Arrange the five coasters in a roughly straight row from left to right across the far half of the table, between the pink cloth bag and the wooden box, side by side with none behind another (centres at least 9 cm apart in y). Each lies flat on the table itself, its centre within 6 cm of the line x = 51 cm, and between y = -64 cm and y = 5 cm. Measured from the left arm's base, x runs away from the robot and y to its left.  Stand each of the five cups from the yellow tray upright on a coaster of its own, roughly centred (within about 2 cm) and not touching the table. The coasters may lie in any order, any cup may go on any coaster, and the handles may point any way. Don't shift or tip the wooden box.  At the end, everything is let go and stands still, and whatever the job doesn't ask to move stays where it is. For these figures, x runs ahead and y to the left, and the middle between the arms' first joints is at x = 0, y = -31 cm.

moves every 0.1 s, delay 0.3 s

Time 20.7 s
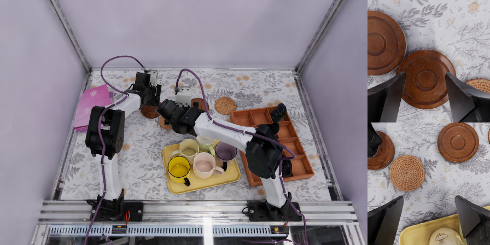C559 R496710386502561579600501497079 L460731423513573567598500481060

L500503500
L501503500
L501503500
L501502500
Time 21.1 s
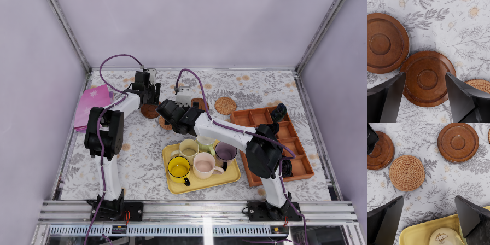C559 R496710386502561579600501497079 L459729424512572568598500482060

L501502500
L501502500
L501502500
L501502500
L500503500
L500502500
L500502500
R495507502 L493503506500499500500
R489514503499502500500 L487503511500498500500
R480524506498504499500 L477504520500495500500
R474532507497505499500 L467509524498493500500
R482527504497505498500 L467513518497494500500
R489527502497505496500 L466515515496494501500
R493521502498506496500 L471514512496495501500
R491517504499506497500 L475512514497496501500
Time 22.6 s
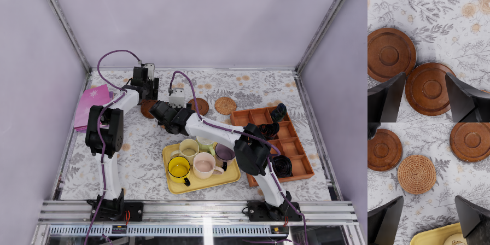C559 R487719389502562578600503495079 L454726432509570571599500487060

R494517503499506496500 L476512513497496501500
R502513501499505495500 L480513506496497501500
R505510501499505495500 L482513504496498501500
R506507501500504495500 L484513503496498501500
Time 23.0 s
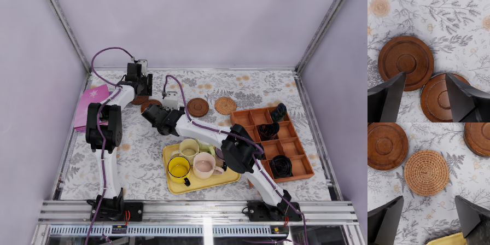C559 R481725390504564576600504492079 L448727436506570571600500492060

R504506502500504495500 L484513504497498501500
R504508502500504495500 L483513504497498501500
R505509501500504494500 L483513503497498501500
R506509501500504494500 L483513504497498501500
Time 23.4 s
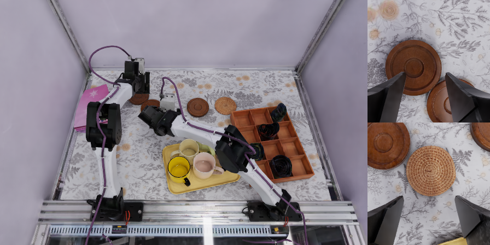C559 R479728390505566575599503490079 L446727439504570571600500494060

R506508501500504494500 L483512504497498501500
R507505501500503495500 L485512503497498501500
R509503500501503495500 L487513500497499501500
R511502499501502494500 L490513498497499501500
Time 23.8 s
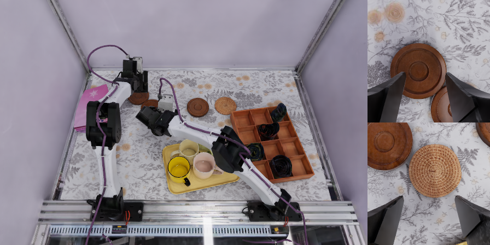C559 R477731391507566575599503489079 L443727440503570571600500496060

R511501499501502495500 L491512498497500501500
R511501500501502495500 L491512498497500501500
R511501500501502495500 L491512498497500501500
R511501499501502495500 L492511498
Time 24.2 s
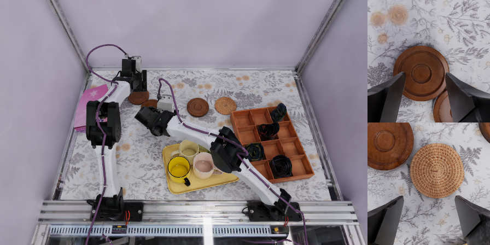C559 R477731391507566574599503488079 L442727441503571571600500496060

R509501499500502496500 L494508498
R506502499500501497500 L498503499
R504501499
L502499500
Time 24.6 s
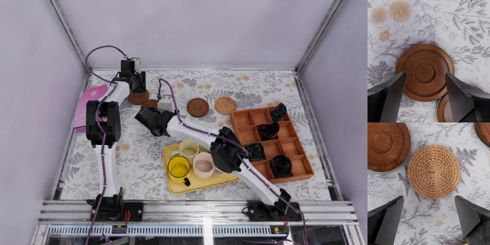C559 R478731391509565575599501487079 L440730440502572569600501497060

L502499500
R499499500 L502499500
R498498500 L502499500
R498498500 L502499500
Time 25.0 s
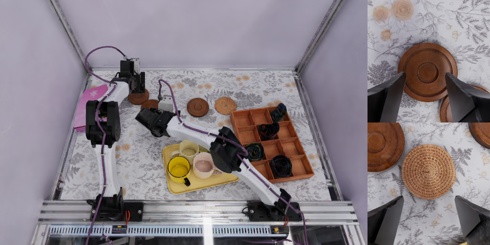C559 R480732391512565575599498486079 L439730440501573569600501497060

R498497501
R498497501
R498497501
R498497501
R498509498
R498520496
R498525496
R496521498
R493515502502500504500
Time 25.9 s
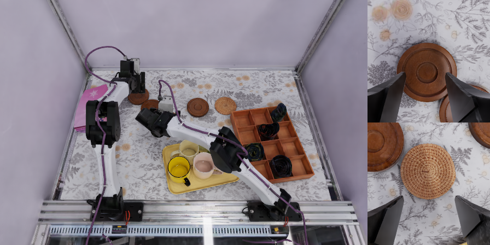C559 R480735390513566574599496486079 L440730440502573569600501496060

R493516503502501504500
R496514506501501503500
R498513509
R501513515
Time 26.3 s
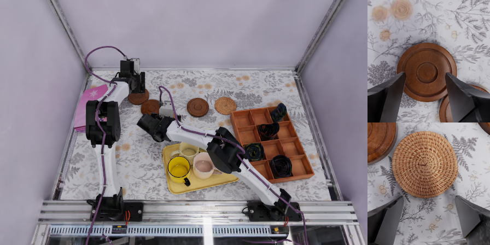C559 R480740389512566575599497487079 L440730440502573569600501496060

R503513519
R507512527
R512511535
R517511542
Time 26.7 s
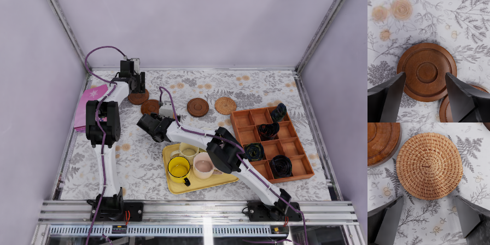C559 R479741390511565576599499486079 L440730440502573569600501496060

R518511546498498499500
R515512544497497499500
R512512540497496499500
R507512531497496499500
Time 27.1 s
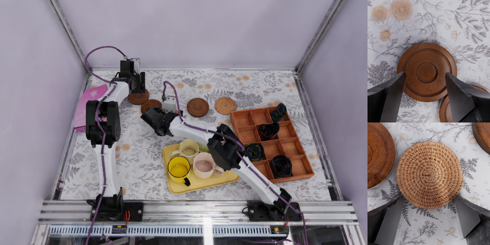C559 R483740399513564576599500484079 L440730440502573569600501496060

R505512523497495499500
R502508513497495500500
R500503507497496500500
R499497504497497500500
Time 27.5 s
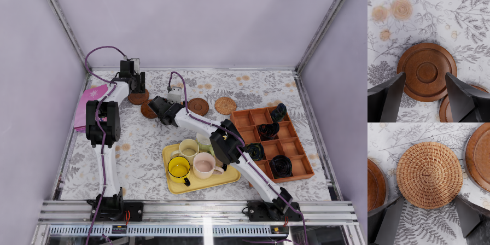C559 R488741412514563576599499483079 L440730440502573569600501496060

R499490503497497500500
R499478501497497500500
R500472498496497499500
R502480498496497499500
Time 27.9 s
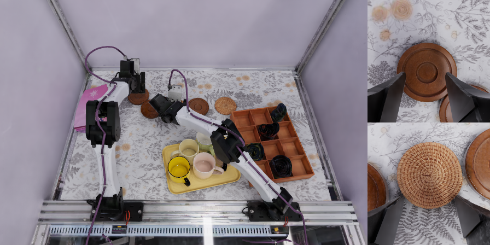C559 R487738413512563577599500484079 L440730440502573569600501496060

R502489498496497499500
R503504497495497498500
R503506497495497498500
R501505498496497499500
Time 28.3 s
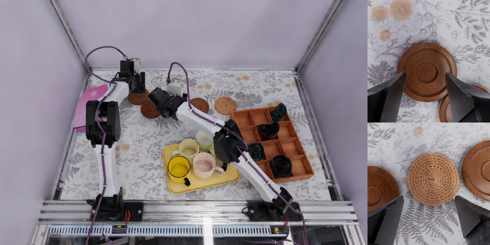C559 R487730413512563577599501485079 L440730440502573569600501496060

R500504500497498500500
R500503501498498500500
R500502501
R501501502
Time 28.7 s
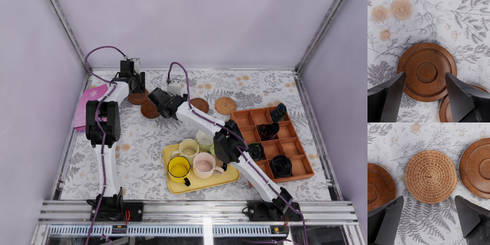C559 R487731412512564576599499485079 L440730440502573569600501496060

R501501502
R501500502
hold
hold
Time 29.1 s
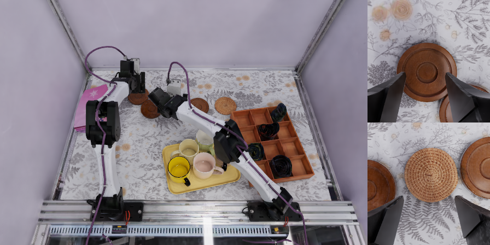C559 R487731412511566575599498487079 L440730440502573569600501496060

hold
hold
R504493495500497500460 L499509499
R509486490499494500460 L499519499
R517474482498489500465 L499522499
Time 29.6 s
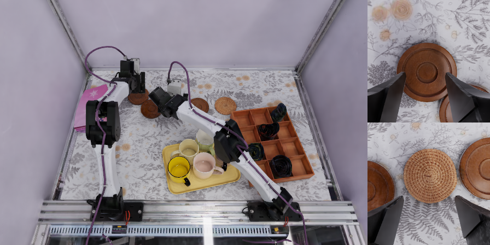C559 R488731412511566575599498487079 L440730440502573569600501496060

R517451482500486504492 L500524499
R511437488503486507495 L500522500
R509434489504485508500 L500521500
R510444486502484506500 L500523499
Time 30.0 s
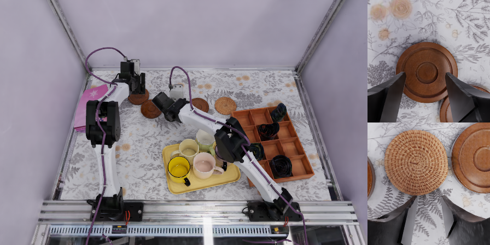C559 R495736405511571569599490495033 L440732440502572569600501496060

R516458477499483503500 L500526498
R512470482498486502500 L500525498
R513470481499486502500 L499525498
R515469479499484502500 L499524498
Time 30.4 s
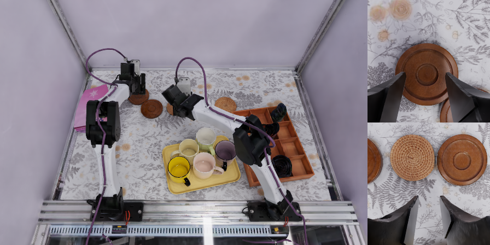C559 R500719401498571571600495508033 L440733441502571570600501496060

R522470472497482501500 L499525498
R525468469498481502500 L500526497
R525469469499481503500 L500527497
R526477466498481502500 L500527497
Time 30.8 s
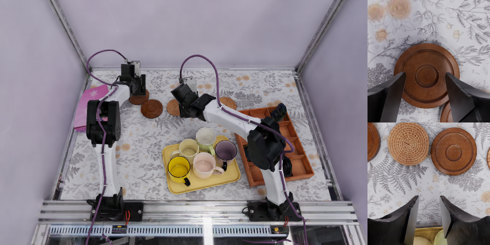C559 R507714394490574566598495521033 L440735441502571570600501496060

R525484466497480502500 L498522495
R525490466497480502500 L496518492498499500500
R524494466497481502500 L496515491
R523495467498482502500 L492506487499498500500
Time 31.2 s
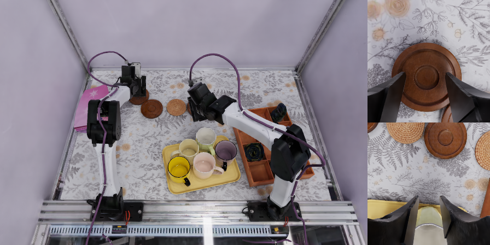C559 R517707385479576562593496536033 L440737441502571570600501496060

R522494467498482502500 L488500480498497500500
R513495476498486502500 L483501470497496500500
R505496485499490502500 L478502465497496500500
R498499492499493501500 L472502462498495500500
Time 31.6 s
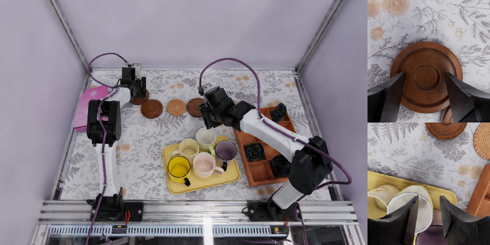C559 R525706377472578556588497548033 L440738440502570571600501496060

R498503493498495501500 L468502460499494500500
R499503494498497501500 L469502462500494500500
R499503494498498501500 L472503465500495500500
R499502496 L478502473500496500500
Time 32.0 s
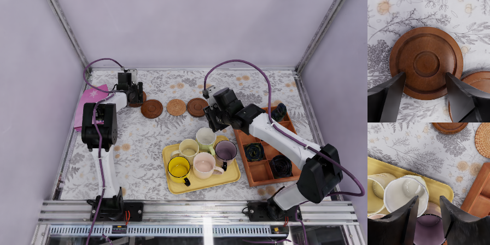C559 R528704374466577554583498555033 L434738429500572569600500500060

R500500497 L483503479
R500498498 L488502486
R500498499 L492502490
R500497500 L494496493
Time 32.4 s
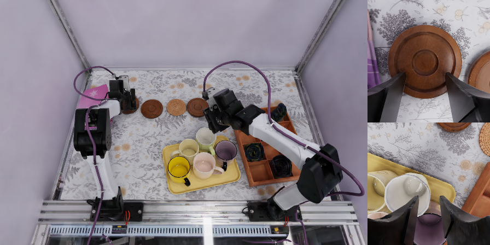C559 R528705372465578552582500557033 L428738420497572569600500504060

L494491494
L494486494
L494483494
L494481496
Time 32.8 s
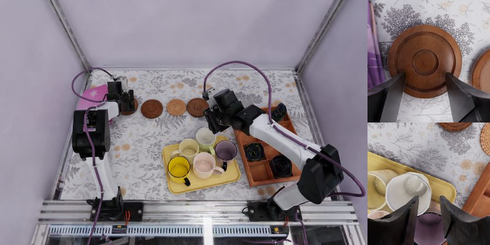C559 R528705372464578552582500557033 L427738419497572569600500505060

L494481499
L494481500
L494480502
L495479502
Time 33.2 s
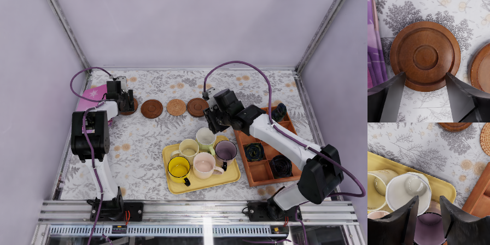C559 R528705372464578552582500557033 L427736417497574568600500505060

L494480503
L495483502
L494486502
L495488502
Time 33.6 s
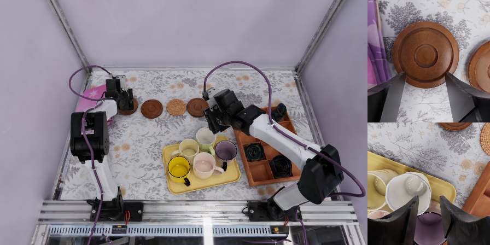C559 R528705372464578552582500557033 L427734417497574567600500505060

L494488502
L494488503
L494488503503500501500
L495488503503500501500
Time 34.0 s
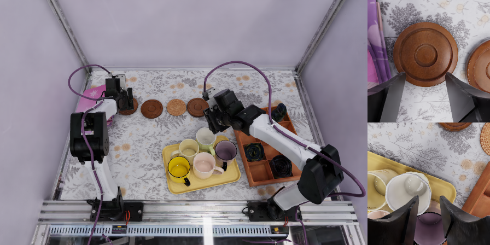C559 R528705372465578552582500557033 L427733417497574567600500505060

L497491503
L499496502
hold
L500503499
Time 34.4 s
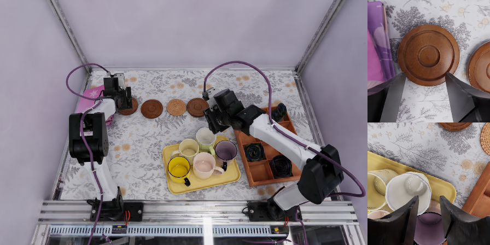C559 R528705372465578552582500557033 L426730417496573568600500505060

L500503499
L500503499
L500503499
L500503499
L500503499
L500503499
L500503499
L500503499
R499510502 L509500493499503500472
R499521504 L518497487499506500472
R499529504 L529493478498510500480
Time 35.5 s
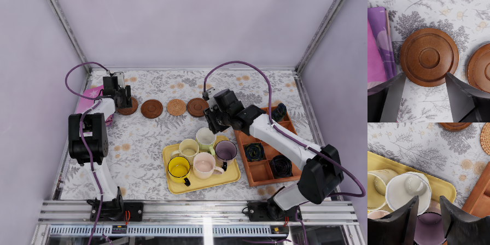C559 R528705372465578552582500557033 L426729418496572569600500505060

R500537503 L538489471498513501500
R500537502 L543487471498514501500
R499532504 L544488470498515501500
R498530505 L542492468497515501500
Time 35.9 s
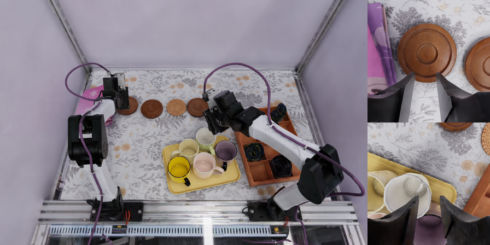C559 R528709372464578552582500557033 L429727414500572569600500500032

R498528504 L541496465496515501500
R499525503 L533499471496512501500
R500523502 L534498471496512501500
R500520502 L535497470496513501500
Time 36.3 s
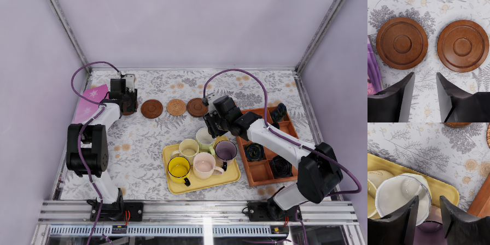C559 R528714372464577552582500557033 L440722408508572569599501488032

R500520501 L539497465495514501500
R501520500 L534497470496512501500
R502519499498500498467 L534497470496512501500
R502518499498500498467 L533499469495512501500
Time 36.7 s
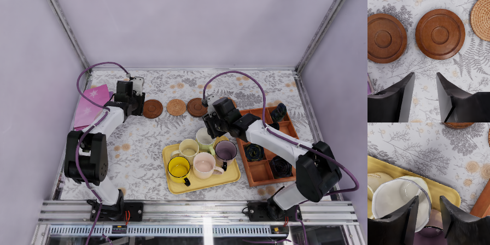C559 R527716373463576553582500557033 L451718401516572567597502475032

R502518499498500498479 L536500465494514502500
R503509498498500498494 L539498463495515502500
R503501497497500498494 L538497463495515502500
R503500497497500498494 L526500472495510501500
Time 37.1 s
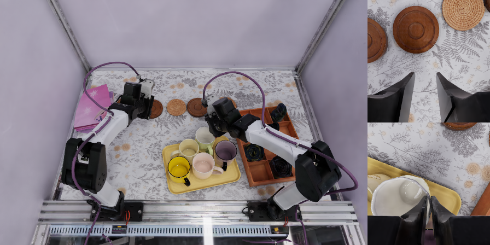C559 R527716373463576554582500557007 L461714395524573564593502464032

R503490497497500498494 L513505480495506501500
R503482497497500497494 L505508488496503501500
R503477498498500498494 L501507492497501501500
R500473500 L502506493498502501500
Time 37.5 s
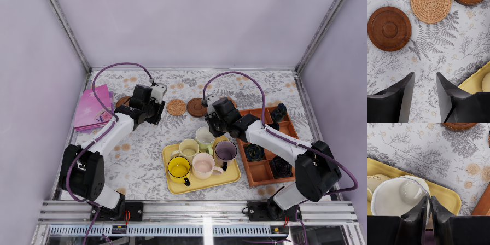C559 R527716373463576553582500557007 L471711387531574560588501453032

R498470503 L502506493498501501500
R497469505503500502494 L502506493
R496469506504500503494 L501505494
R495469506504500503494 L501503496
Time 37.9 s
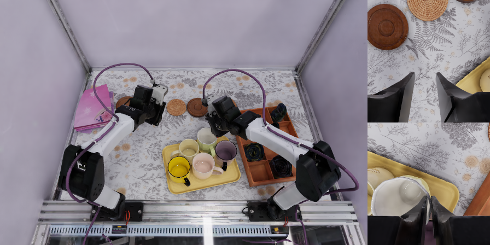C559 R529714371467580549582499557007 L471712387531574559588501453032

R496470506504500503494
R496470506504500503494
R495471506504500503494
R496474506504500503494
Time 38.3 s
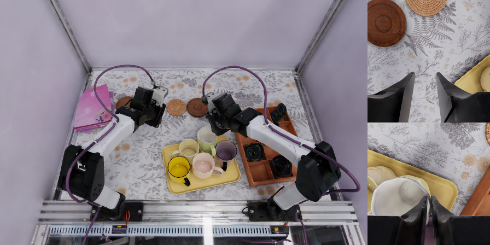C559 R529711371467581549582499557007 L471713385531576558588501452032

R496477506504500503494
R496480506504500503494
R496481506505500504494
R495481507505500504494
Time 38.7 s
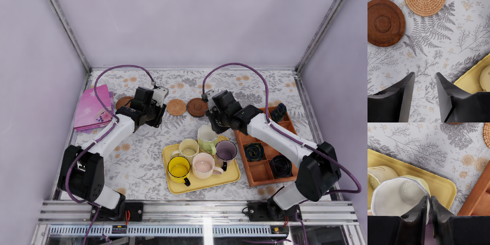C559 R529708371467581549582499557007 L471713385531576558588501452032

R495481507505500504494
R496481506505500504494
R496483505504500503494
R498489503503500502494
